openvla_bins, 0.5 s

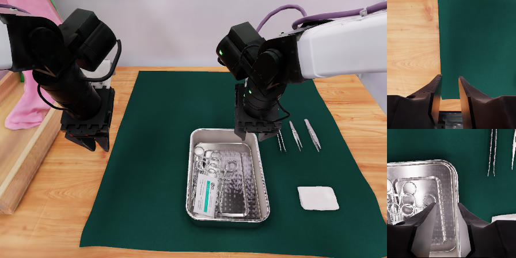R 128 11 555, 10 26 96, 99 3 -11, 31. L -186 29 505, 1 41 91, 100 1 -2, 25. Camera 494, -1 -71 -70

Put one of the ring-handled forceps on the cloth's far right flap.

94 145 125 142 135 130 91 128 128 128 128 128 128 78
